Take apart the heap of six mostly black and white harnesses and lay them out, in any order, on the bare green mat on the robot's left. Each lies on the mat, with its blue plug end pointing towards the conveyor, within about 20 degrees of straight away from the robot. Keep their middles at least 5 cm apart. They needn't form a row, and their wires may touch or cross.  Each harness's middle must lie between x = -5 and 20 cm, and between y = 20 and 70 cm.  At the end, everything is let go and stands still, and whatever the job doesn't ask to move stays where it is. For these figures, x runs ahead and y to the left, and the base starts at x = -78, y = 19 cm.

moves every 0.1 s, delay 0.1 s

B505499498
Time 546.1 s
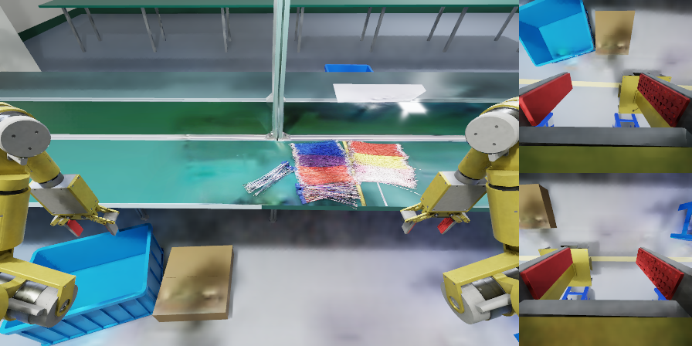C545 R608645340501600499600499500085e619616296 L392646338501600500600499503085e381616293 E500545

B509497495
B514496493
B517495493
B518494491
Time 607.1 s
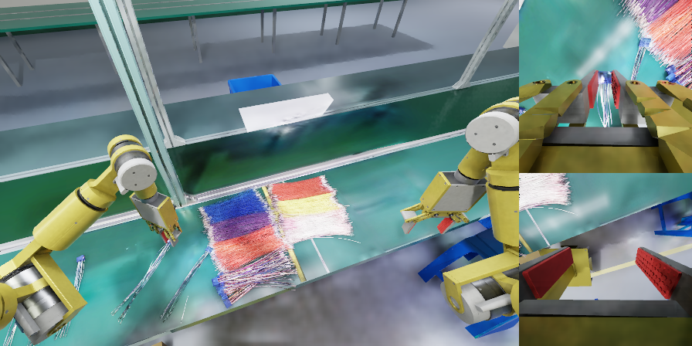C545 R607647340501600499600499500084e618618296 L432670346500600500592500460018e387617297 E500545

L490500500500497500500
L479500499500493500500
L462501499500486500500
L449501499499481500500
L439501499499476500500
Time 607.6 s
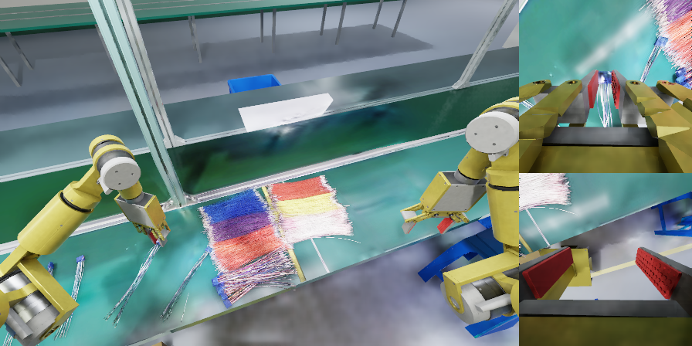C545 R607647340501600499600499500084e618618296 L421670345500600500596500474018e382619293 E500545

L435500499500474500500
L433501499500474500500
L433502499500475500500
L438510500500479500500
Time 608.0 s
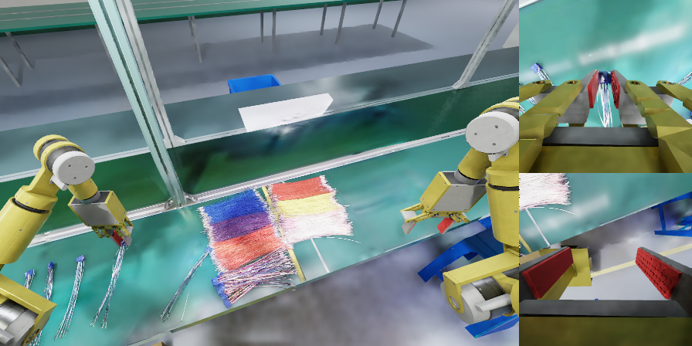C545 R607647340501600499600499500084e618618296 L394670345500600500599500511018e370620286 E500545

L443518501500482501500
L458527502500488501500e489505484
L472534504500494500500
L484533503
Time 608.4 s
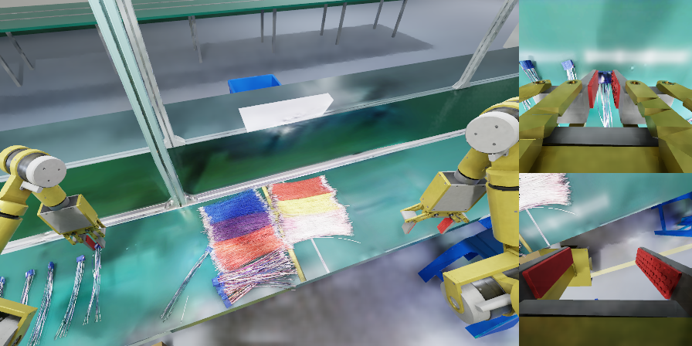C545 R607647340501600499600499500084e618618296 L373678346500600500595500532018e362621279 E500545

L491528503
L496520502
L498514501
L500507501499500500514
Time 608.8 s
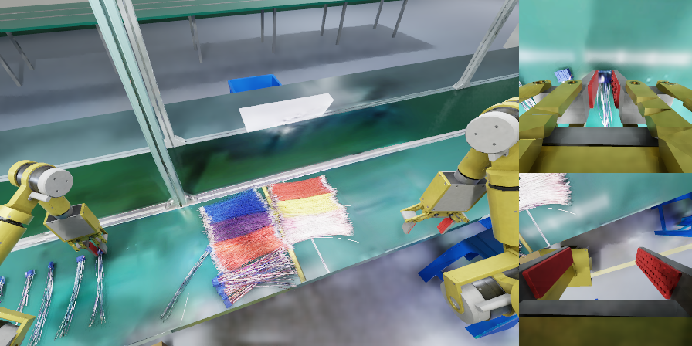C545 R607647340501600499600499500084e618618296 L369689347500600500594500534018e362623276 E500545

L500502500499500500513
L500500500500500500511
hold
hold
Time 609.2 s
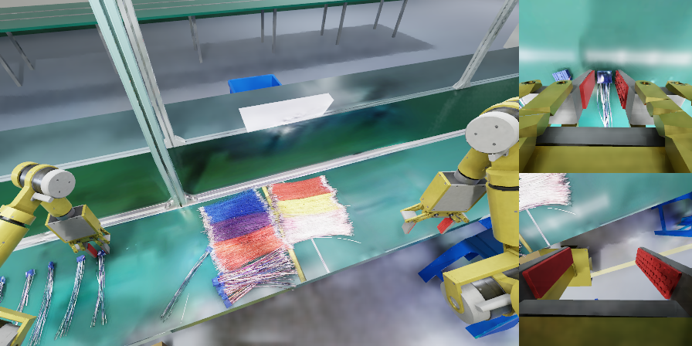C545 R607647340501600499600499500084e618618296 L369690347500600499594500534030e362623276 E500545

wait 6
L501490500
L502479501
L513465503501501500500
L524455503501502500500
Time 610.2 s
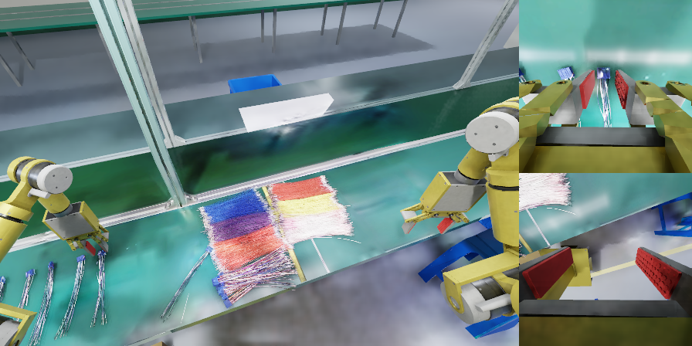C545 R607647340501600499600499500084e618618296 L370684347500600499594500534030e363622278 E500545

L544465505501509500525
L559477508501515500525
L566488506500521500519
L567494507500525499500
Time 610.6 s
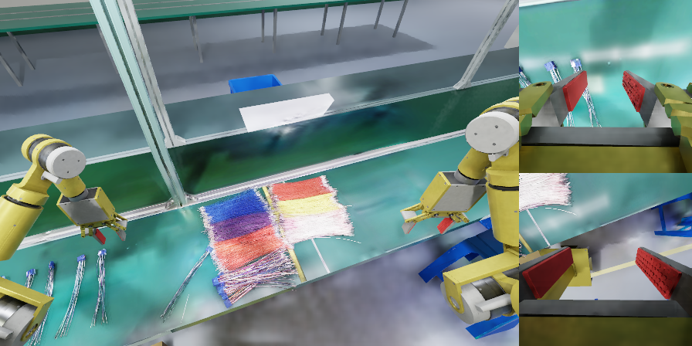C545 R607647339501600499600499500084e618618296 L390671349500600499598500518053e370619287 E500545

L568497506500528500500
L567497506500529500500
L568496505500528500500
L567496505500527500500
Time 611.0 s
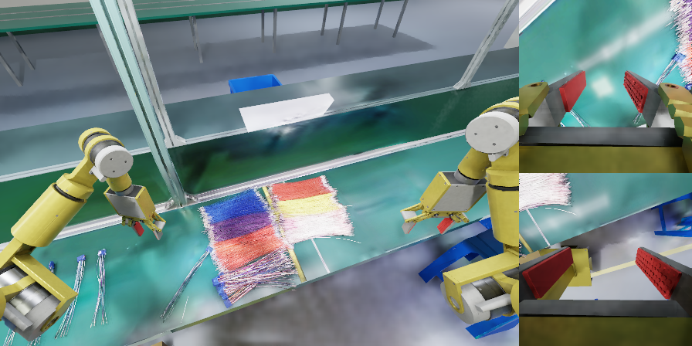C545 R607647340501600499600499500084e618618296 L418670352500600499597500477055e383616296 E500545

L566498505500522500500
L564499505500517500500
L556502503500511500500
L549505502501505500500
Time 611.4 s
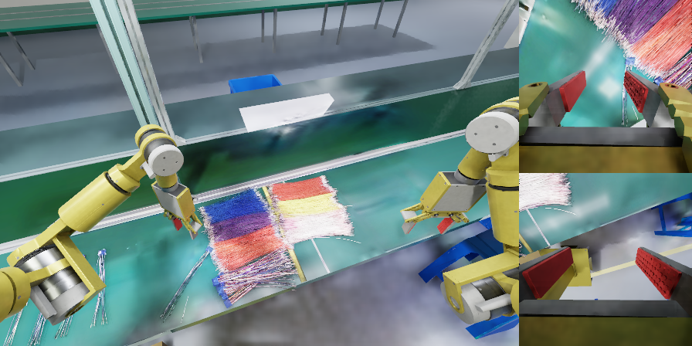C545 R607647339501600499600499500084e618618296 L445670354500600499586500450055e398611303 E500545

L535514499
L523520497
L510519496
L503516495
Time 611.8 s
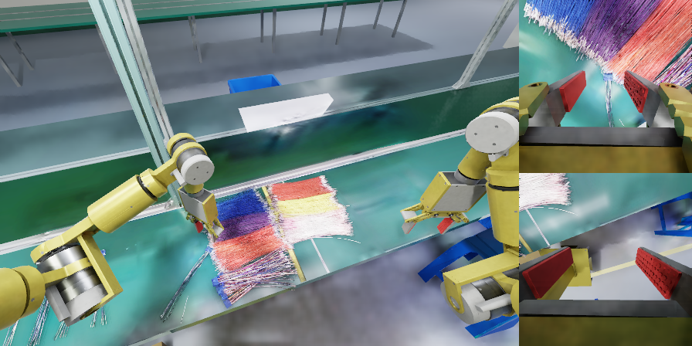C545 R607647339501600499600499500084e618618296 L458675354500600500585500447055e407610304 E500545

L500509497e494500500
L500502499e495497503
hold
hold
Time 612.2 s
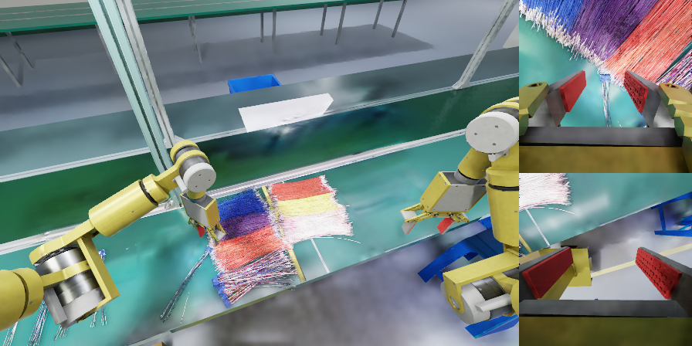C545 R607647339501600499600499500084e618618296 L459679353500600500585500447055e406611303 E500545

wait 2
L496504493500499500495
L492508487500500500495
L489510483499500500495
L488511481499500500492
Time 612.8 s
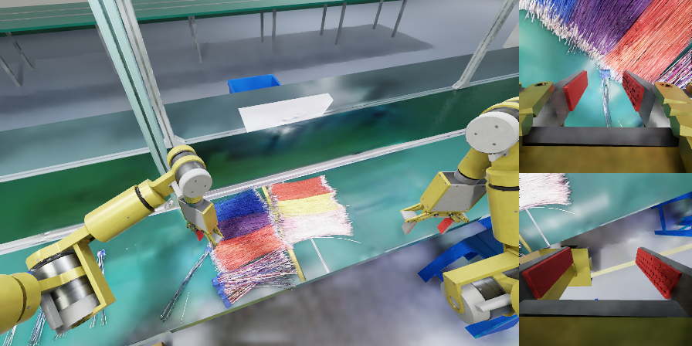C545 R607647339501600499600499500084e618618296 L457680350500600500585500447050e403613301 E500545

L490511483500500500492
L491512485500500500492
L494513490500500500492
L497514494500500500492
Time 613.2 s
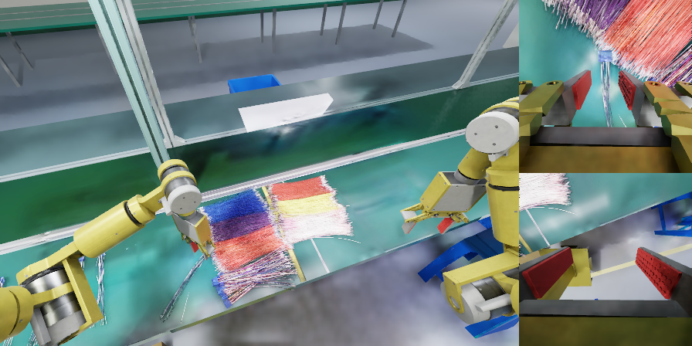C545 R607647340501600499600499500084e618618296 L453685343500600499585500447039e399619297 E500545

L499513497500500500492e503510490
L499511499500500500493e505509491
L501508499499500499495
L500506500
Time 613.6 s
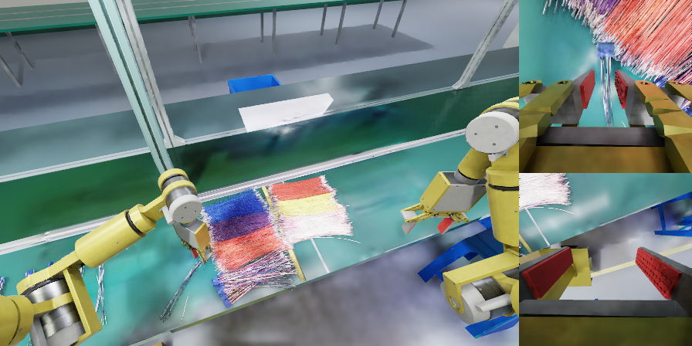C545 R607647339501600499600499500084e618618296 L452690342500600500585500447027e399622294 E500545

L500503500500500500492
L500501500500500500495
L500501499500500500492
L500500500500500500493
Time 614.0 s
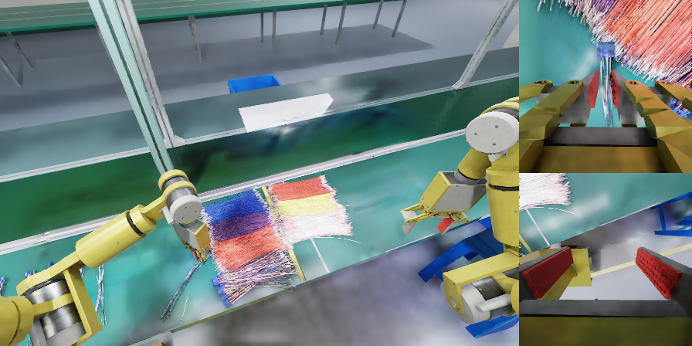C545 R607647340501600499600499500084e618618296 L452691342500600499585499447017e399622293 E500545

L500500500500500500495
L500500500500500500494
L500500500500500500495
L500500500500500500495
